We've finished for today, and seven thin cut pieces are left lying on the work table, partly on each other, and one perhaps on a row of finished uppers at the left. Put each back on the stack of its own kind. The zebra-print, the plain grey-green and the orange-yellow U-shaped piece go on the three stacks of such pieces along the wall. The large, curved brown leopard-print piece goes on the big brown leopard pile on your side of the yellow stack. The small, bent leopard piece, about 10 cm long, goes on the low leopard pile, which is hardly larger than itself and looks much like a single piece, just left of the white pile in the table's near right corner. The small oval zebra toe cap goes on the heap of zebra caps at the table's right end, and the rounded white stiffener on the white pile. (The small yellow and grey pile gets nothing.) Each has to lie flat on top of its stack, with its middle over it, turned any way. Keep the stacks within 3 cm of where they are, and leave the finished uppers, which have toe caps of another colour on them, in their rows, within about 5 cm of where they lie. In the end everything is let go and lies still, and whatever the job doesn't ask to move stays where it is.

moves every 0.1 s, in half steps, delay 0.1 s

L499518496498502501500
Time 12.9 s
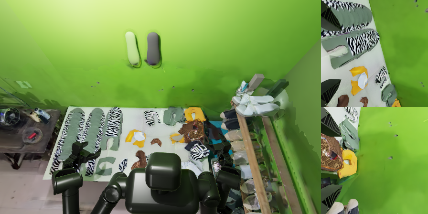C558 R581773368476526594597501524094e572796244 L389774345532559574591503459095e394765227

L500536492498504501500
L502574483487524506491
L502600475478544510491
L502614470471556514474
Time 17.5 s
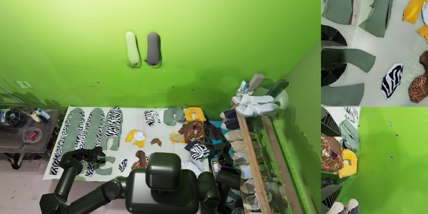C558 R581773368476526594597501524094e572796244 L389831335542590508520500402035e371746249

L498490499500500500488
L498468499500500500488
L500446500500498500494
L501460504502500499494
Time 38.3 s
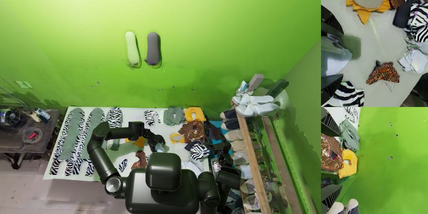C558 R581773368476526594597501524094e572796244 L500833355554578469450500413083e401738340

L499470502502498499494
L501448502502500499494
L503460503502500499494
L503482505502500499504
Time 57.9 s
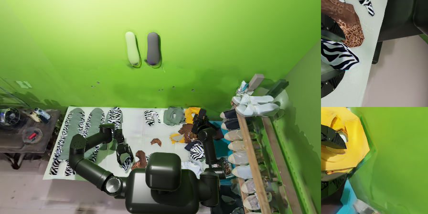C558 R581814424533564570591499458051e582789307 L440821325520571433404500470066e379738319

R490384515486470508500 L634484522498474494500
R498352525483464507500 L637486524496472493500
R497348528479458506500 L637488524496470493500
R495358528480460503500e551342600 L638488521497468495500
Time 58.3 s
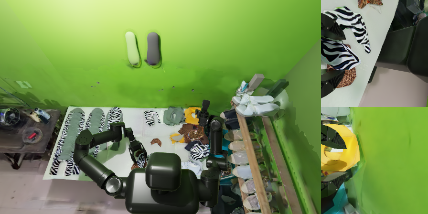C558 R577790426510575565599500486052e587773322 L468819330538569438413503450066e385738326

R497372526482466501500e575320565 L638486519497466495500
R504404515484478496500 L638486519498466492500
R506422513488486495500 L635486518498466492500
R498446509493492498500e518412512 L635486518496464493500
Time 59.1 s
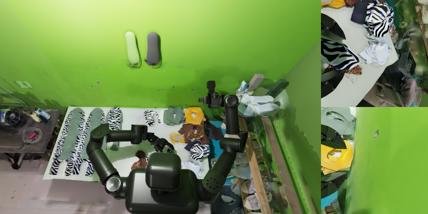C558 R576764430497583556600500506052e598737334 L524815341571562467453507412066e404743340

Re522480488 L637486515498468492500
R506498500 L637486517498470494500
L636484520500472494500
L624488517500476494500
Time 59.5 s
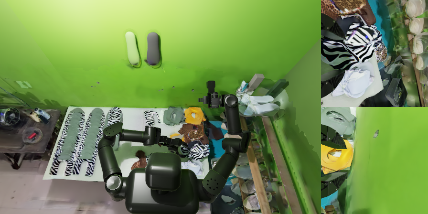C558 R576764430497583556600499506052e600735333 L552812345579559484475509404066e421749346

Re521478486 L614494517498480494500
Re523474484 L591504515499484496500
R506498498 L573512512499488496500
L545522507499494498500e541536489
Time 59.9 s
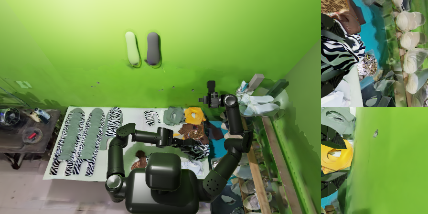C558 R576763430498583556600499506052e601733332 L570813348582556494487509401066e436755347

R496502499 L528526503e526534487
Re514484490 L513516503
Re512484491 L508504500
R506498500 L506496498
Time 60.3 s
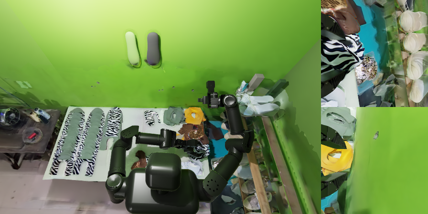C558 R576764430497583556600499506052e602732332 L573817349582557495487509401066e441759345

L505496497
L506496498
L506496498
L502496499
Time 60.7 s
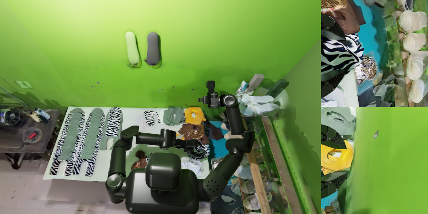C558 R576764430497583556600499506052e602731331 L574817349583556495487509401066e441759345

hold
hold
hold
hold
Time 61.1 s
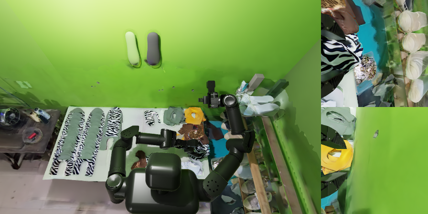C558 R576764430497583556600499506052e603731331 L574817349583556495487509401066e441759345

L500500500500500500514
L500498500500500500513
L489482499500498500510
L478464495
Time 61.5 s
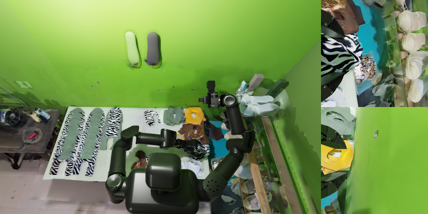C558 R576764430497583556600500506052e603731331 L573816348583556495488509401077e438758345

L435468490501492504500
L400482483500488506500
L375504473498484509500
L370512468498480509500e385506466
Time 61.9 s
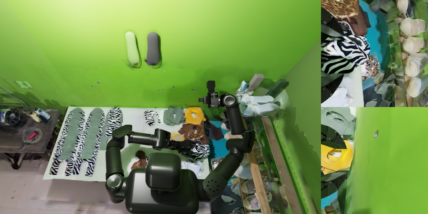C558 R576764430497583556600500506052e603731331 L556811346581559503497509400078e423756344

L366520463497480511507e387508456
L366520463495478512507
L367518465495476512509
L364520464495476512506
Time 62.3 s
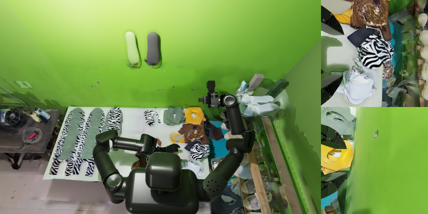C558 R576764430497583556600500506052e603731331 L528815341574565515514507401084e401755334

L364524462493476512507
L364524464490474511505
L366524463490474511506
L366522463490474511500
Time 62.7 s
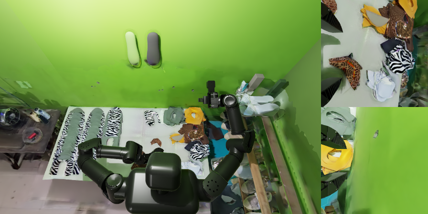C558 R576764430497583556600500506052e603731331 L500819335565572525532504405091e381750315

L366522463490476509500
L366522463490478509500
L377524466491480506500
L390526469493482504500
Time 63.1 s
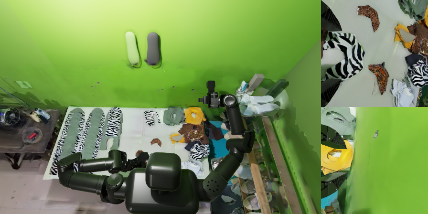C558 R576764430497583556600500506052e603731331 L474823329557576531546502411094e367740289

L414536473493486504500
L434544478493490504500
L461542487494496502500
L477540492
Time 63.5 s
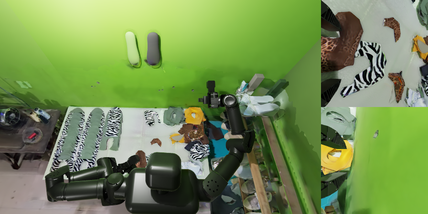C558 R576764430497583556600500506052e603731331 L460830326553578532552500415094e365733275

L492522494
L498510492
L501502496
L501502496
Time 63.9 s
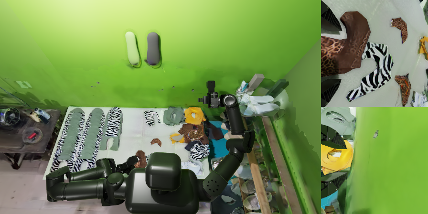C558 R576764430497583556600500506052e603731331 L459833325553578532552499414094e365733275

L501502498
L501502498
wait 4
L499504498
L499506496
L499506496
L499504498
L500504500
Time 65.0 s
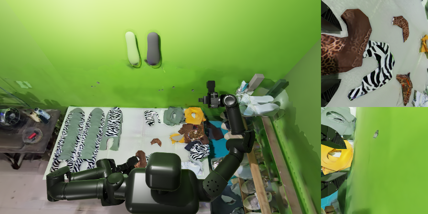C558 R576764430497583556600500506052e603731331 L459834325553579531552499414094e365734275

L500506500
L500506500
L500508500
L500508500
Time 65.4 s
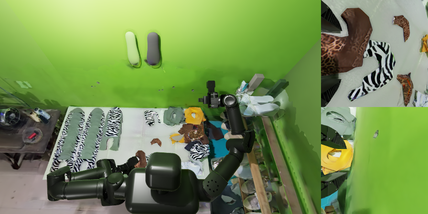C558 R576764430497583556600500506052e603731331 L459835325554578532552499414094e365734276

L500500500
L500500500
hold
hold
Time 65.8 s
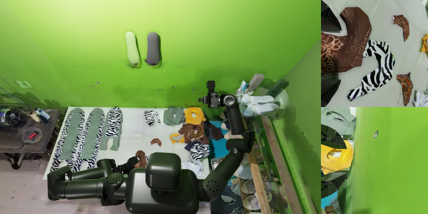C558 R576764430497583556600500506052e603731331 L460835325554578532552499414095e365734276

L496496499500500500494
L491492496500500500494
L489490497502500499494
L491490498502500499488
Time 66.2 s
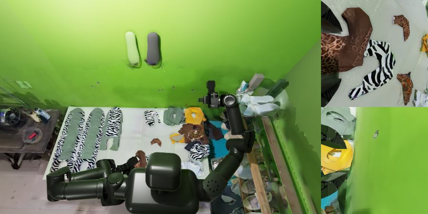C558 R576764430497583556600500506052e603731331 L458834324554578532551499414090e365733275

L498494499500500500488
L500496500500500500488
L499498502500500500488
L498500501500500500488
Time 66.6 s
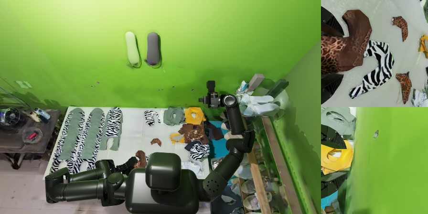C558 R576764430497583556600500506052e603731331 L459833324554578532551499414078e365732273

L498496499500500500488
L496490499500498500494
L498470499501498502494
L501450502500500500494
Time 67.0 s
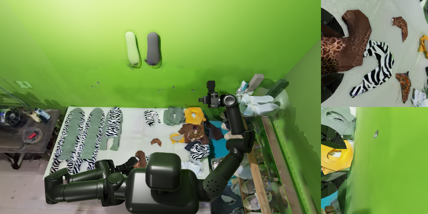C558 R576764430497583556600500506052e603731331 L458831323553579531552499415077e365731271

L502460506502500499504
L498484509
L499496504
L499498504
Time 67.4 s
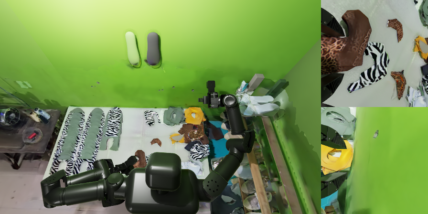C558 R576764430497583556600500506052e603731331 L458826323554578531552499414077e365729268

L499498504
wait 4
L517492508500502500507
L534484518
L553480527501506498500
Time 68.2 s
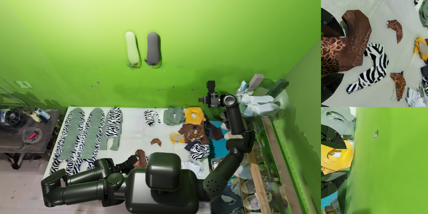C558 R576764430497583556600500506052e603731331 L461825325553579531552499415077e365731273

L558486530503510497500
L558490530504512499500
L556492531502510499500
L556492531502510499500
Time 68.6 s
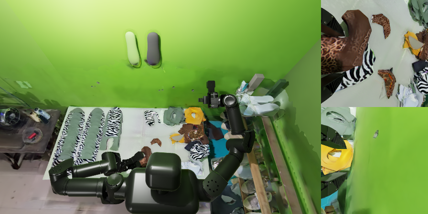C558 R576764430497583556600500506052e603731331 L472822331556578528547499412077e367738287

L554494531502510499500
L553494529502510499500
L551494530502510499500
L553494529501512498500
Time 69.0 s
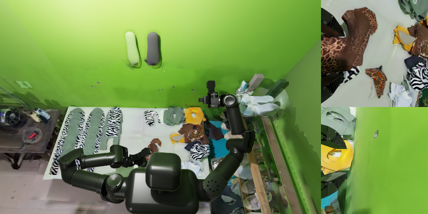C558 R576764430497583556600500506052e603731331 L483821336558577525540499409077e372743303

L554494531501512498500
L553494529502512499500
L553494529502512499500
L556494531501512498500
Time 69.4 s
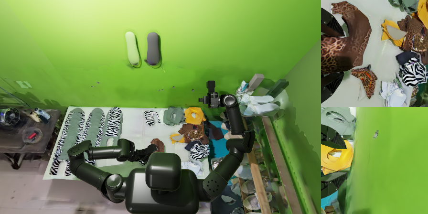C558 R576764430497583556600500506052e603731331 L494820342561577521533499405077e379746316

L556494531499512498500
L556494531500512500500
L558494532502514499500
L560494532501514498500
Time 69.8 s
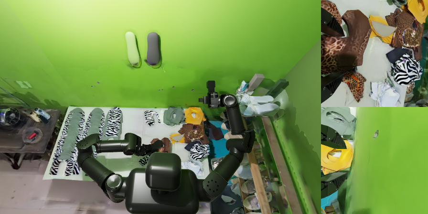C558 R576764430497583556600500506052e603731331 L505819348563576515524499403077e388748327

L559494534501514498500
L561494534501514498500
L563494535502514499500
L566494536502514499500
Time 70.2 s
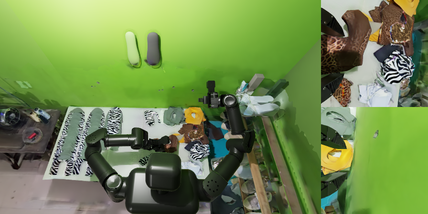C558 R576764430497583556600500506052e603731331 L518818354566575508514499401077e399748336

L566492538501514498500
L568494538501514498500
L570492537501516498500
L572492537501516498500
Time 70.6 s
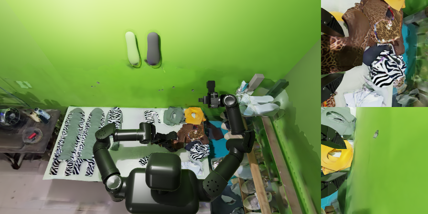C558 R576764430497583556600500506052e603731331 L532816361568574501502499400077e412748343

L571494541502514499500
L572496539500512500500
L572496539500512500500
L573500541500512500500
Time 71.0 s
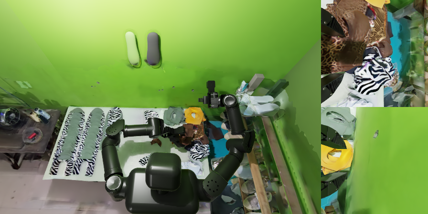C558 R576764430497583556600500506052e603731331 L546814368568573494493499400077e428746348

L573502541500512500500
L568512538500510500500
L561520535502508499500
L537530523
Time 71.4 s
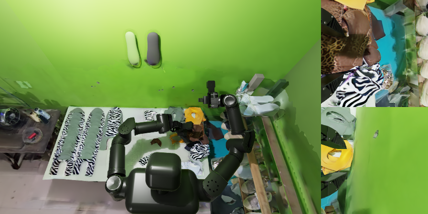C558 R576764430497583556600500506052e603731331 L561815376568572489485500401077e442746349

L519536509
L505526503
L503512495
L501504496
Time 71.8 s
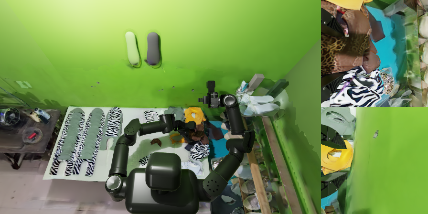C558 R576764430497583556600500506052e603731331 L563819378568572489485500401077e448748349

L501504496
L501504498
L501504498
L501502496
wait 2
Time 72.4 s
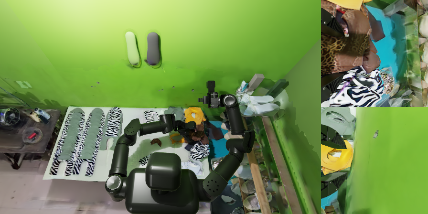C558 R576764430497583556600500506052e603731331 L563819377568572489484500401077e448748349

hold
hold
L500500500500500500514
L500500500500500500513
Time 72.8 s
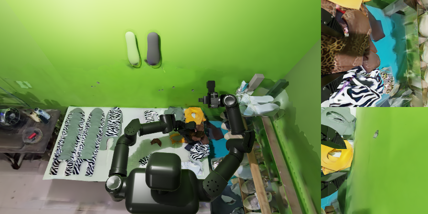C558 R576764430497583556600500506052e603731331 L563819377568572489484500401079e448748349

L492484500500500500511
L483468498500502500505
L444466498502510506500
L409474493503518510500
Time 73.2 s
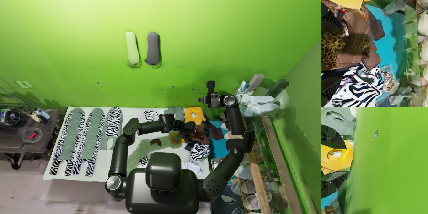C558 R576764430497583556600500506052e603731331 L559815375566573486480499402090e443745349

L380496493506524515484
L370510487507530517484e418476497
L367516484507536519475e424478493
L369518483508536516482
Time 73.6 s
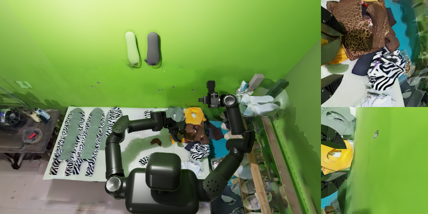C558 R576764430497583556600500506052e603731331 L533817373553581476460499408073e428739349

L370516485510534516481
L368518485510534516488
L385520487510528514493
L400524489507522511500
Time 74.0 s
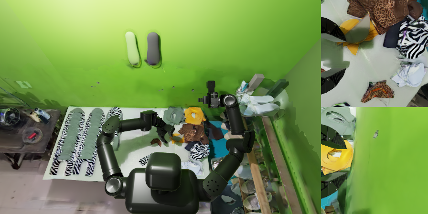C558 R576764430497583556600500506052e603731331 L507821370537588472439500420055e416735347

L425530489504516507500
L445536494503510505500
L469534494
L484530496
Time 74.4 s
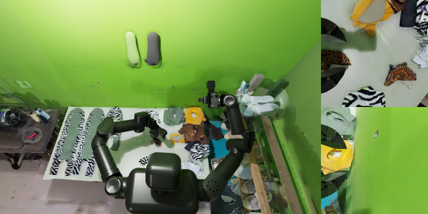C558 R576764430497583556600500506052e603731331 L495827368531591471432500426055e410735345

L494516500
L498506501
hold
hold
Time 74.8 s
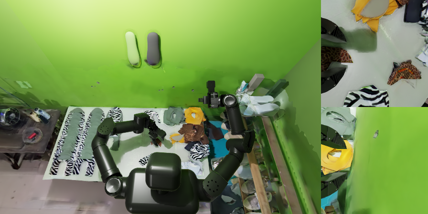C558 R576764430497583556600500506052e603731331 L495829368531591471433499426055e410736344

L499502502
L497504505
L497506503
L496506501
L498506501
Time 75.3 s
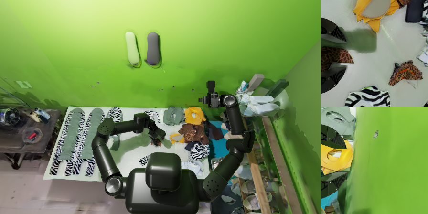C558 R576764430497583556600500506052e603731331 L494830368531591471433500426055e410736344

L499506502
L500506500
L500508500
L502508499
